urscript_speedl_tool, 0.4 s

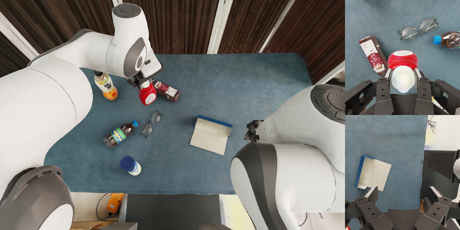R 225 559 114, 1 100 -1, 1 -1 -100, 85. L -111 665 422, 0 100 0, -79 0 -61, 37. Camera 863, 0 92 39, 100 0 0

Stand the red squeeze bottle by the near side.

speedl(in_tool([0.000, 0.000, 0.000, 0.00, 0.00, 0.00]), a=5) # right
rq_move(0) # right
speedl(in_tool([0.109, 0.045, -0.022, -0.02, 0.00, 0.15]), a=5) # left
rq_move(255) # left
